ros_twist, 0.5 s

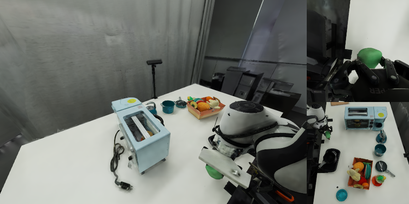R 328 205 79, -1 -2 -100, 98 18 -1, 59. Camera 284 561 587, 70 -50 -51, -59 -81 -2

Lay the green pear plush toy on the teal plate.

twist: {linear: {x: 0.008, y: -0.127, z: 0.150}, angular: {x: 0.00, y: 0.00, z: 0.17}}
gripper: {position: 0.019}
